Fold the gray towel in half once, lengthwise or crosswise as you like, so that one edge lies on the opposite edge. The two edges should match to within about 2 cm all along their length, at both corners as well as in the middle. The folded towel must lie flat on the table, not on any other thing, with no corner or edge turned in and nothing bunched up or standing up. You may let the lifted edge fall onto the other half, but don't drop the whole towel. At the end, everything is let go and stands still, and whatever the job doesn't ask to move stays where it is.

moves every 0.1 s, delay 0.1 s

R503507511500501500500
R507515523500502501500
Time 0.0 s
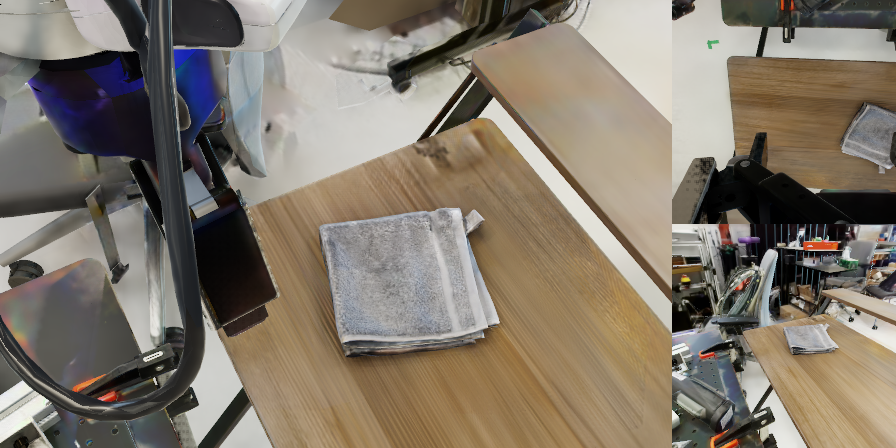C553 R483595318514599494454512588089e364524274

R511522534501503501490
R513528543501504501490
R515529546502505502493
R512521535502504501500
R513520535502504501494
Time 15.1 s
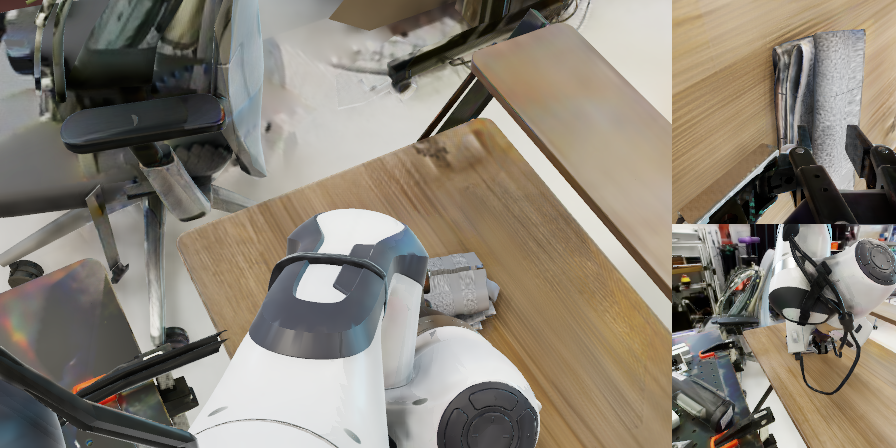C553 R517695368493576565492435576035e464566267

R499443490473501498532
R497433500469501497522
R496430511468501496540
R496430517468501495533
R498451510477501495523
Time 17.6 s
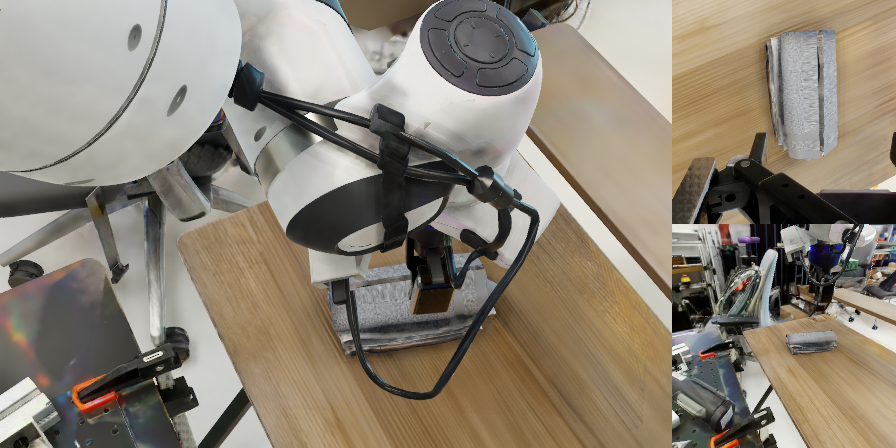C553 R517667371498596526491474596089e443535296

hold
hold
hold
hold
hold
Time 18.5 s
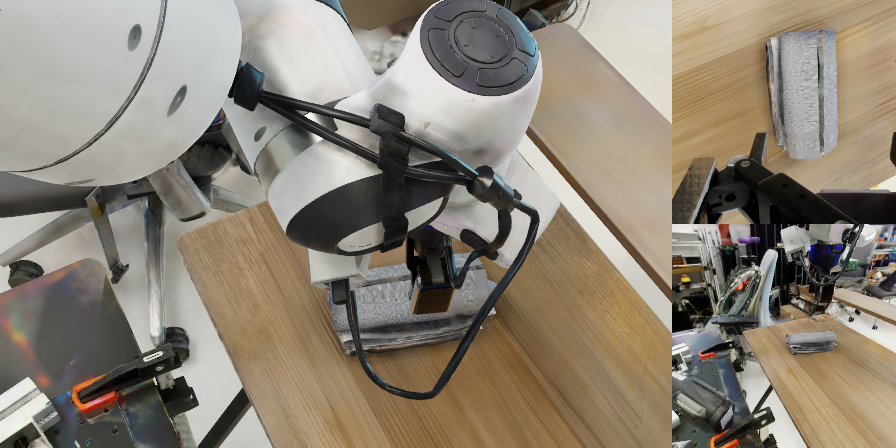C553 R517667371498596526491474596089e443535296

done
